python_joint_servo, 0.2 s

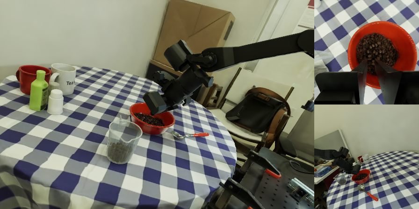R joints -8 134 103 -31 2 4, 550 -84 82, 46 -10 -88, -22 -98 0, 14. Camera 364 431 338, 32 -87 -38, -85 -44 29
arm.servo_j([-0.142, 2.337, 1.799, -0.541, 0.032, 0.069])
arm.gripper.move(0.014)

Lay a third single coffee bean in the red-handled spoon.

arm.servo_j([-0.142, 2.336, 1.797, -0.540, 0.032, 0.069])
arm.gripper.move(0.015)
